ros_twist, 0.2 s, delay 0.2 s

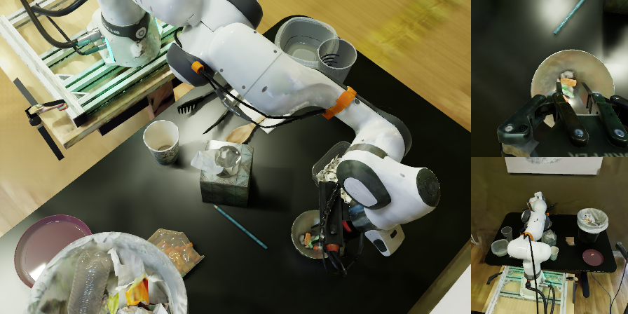R 701 20 56, -32 -31 -90, -73 68 3, 32. Camera 863 -366 1168, -35 30 -89, 64 77 0

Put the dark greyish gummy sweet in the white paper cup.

twist: {linear: {x: -0.013, y: -0.012, z: -0.029}, angular: {x: 0.00, y: 0.00, z: 0.00}}
gripper: {position: 0.032}
